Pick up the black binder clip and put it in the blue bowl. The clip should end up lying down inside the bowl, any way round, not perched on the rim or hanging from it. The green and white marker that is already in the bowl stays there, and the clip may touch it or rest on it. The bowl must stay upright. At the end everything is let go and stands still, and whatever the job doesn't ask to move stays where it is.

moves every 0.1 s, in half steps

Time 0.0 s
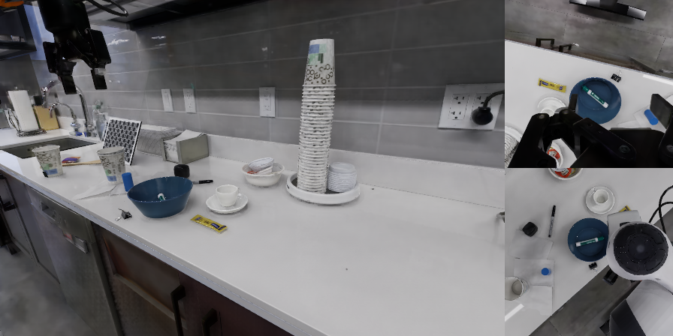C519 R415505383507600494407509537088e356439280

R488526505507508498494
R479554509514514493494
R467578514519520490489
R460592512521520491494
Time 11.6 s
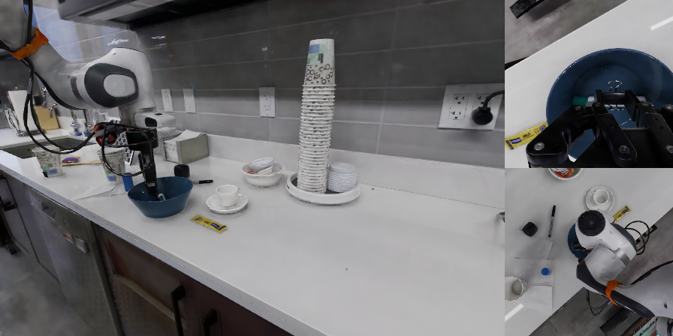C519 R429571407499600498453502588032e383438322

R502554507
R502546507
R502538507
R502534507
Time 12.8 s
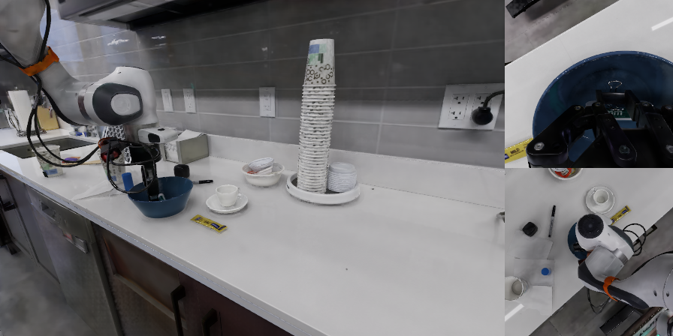C519 R428579408499600498453502588032e388440326

R503514503
R504512501
R502510499
R502504500
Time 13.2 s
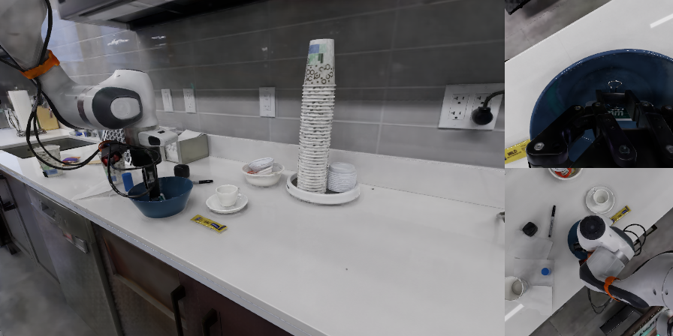C519 R429581408500600500453500588032e389441326

hold
hold
hold
hold
hold
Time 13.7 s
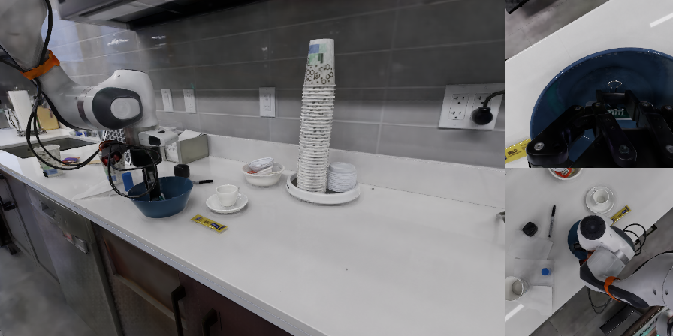C519 R429581408500600500453500588032e389441326

R496502499500500500515
R496502499500500500515
R496502499500500500515
R498500501500500500509
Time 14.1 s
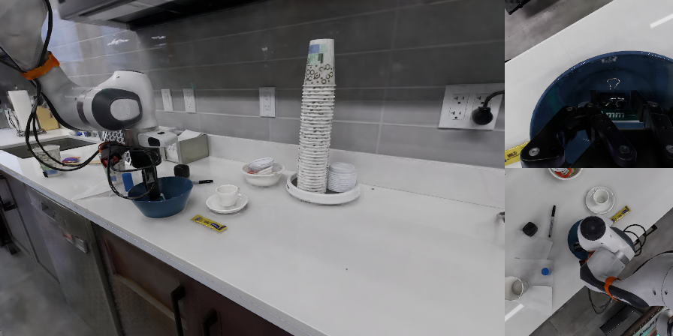C519 R429581408500600500452500588047e389441327

R501496502
R501496502
R501496502
R501496502
R501496502
R501496502
R502496500
R502468500
R502440500
R500394498
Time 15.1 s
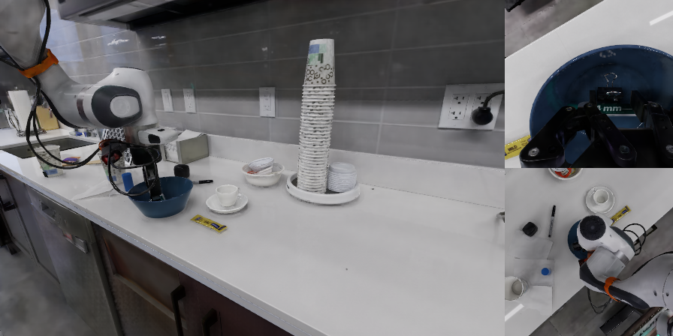C519 R430578409501600501453500588047e387440325

R495358495
R488334491497498503540
R484324490499496506540
R480374489499496506538
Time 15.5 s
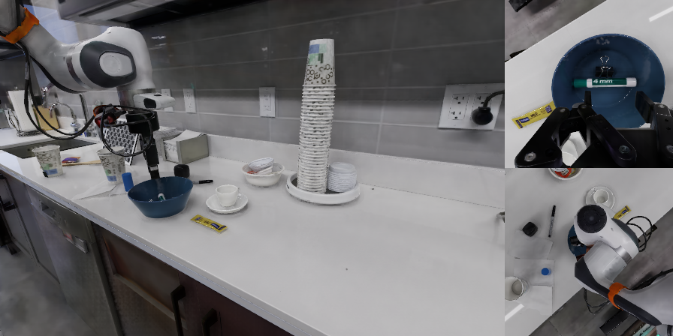C519 R431556410503600500454501589062e378437317

R480428489498496508530
R480476489498494508521
R482502491498494510512
R483508494498494510500
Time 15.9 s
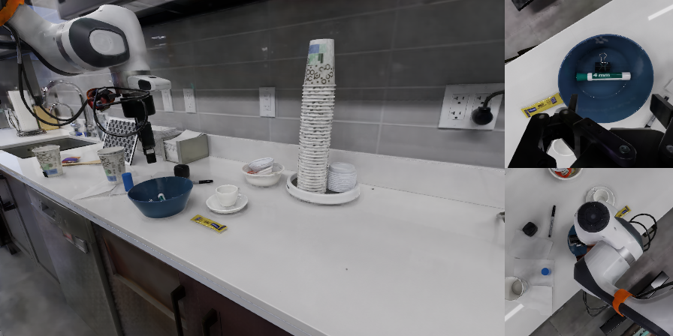C519 R431549409504600501454501589088e374436313

R483508494498496510500
R487506495498496508500
R493504496
hold
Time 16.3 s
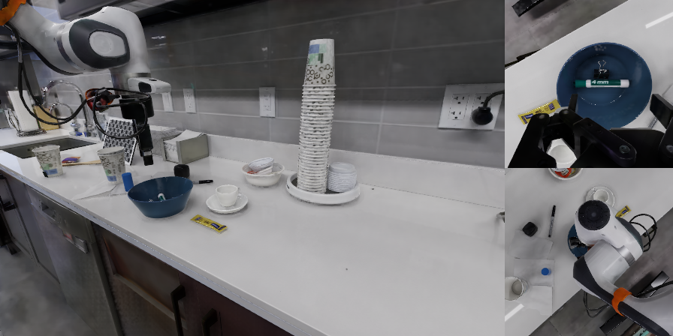C519 R429550408500600500452500588088e374436313

hold
hold
hold
hold
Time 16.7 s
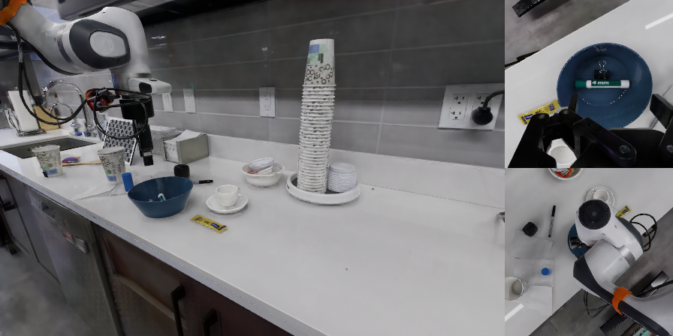C519 R429550408499600500452500588088e374436313

hold
hold
hold
hold
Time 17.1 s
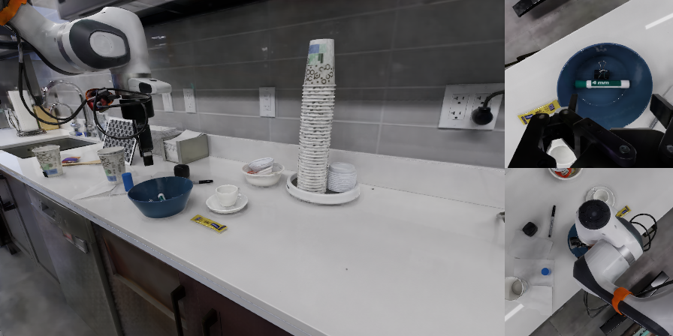C519 R429550408500600500452500588088e374436313

hold
hold
hold
hold
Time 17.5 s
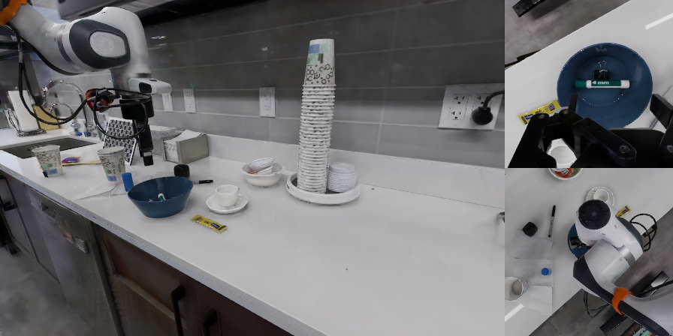C519 R429550408500600500452500588088e374436313

hold
hold
hold
hold
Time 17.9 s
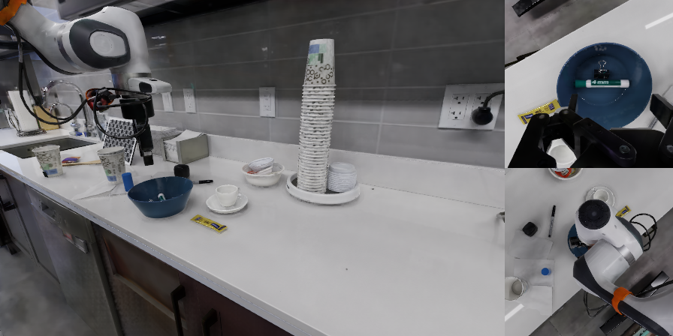C519 R429550408500600500452500588088e374436313

hold
hold
hold
hold
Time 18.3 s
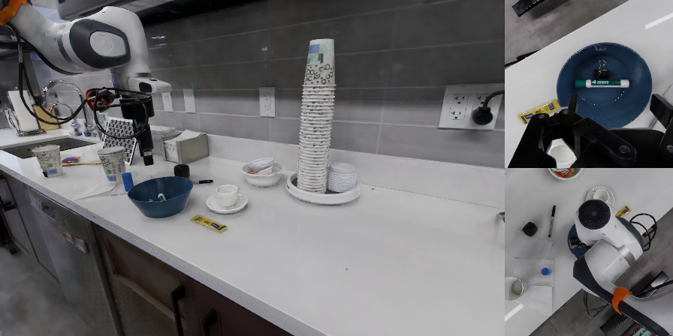C519 R429550408500600500452500588088e374436313

done
